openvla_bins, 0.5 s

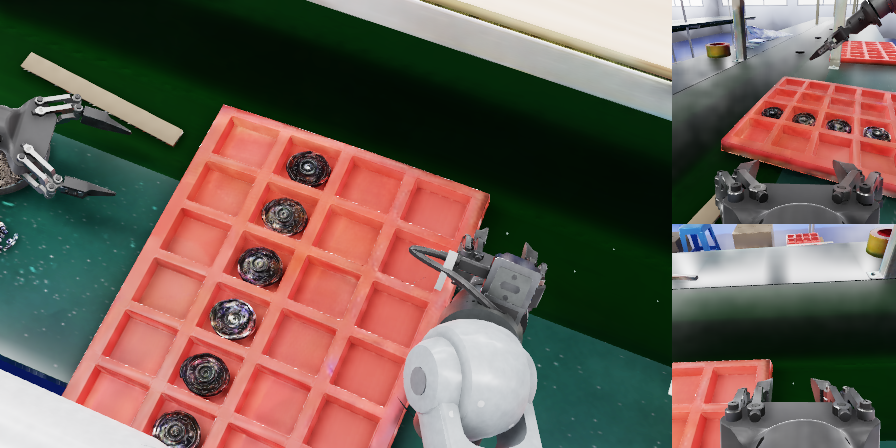R 188 19 978, 25 -35 90, 93 36 -12, 46. L -259 -74 1045, 91 27 31, -11 88 -45, 85. Camera 984, 0 -45 -90

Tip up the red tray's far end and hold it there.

118 114 147 125 136 127 112 139 127 139 129 139 144 227
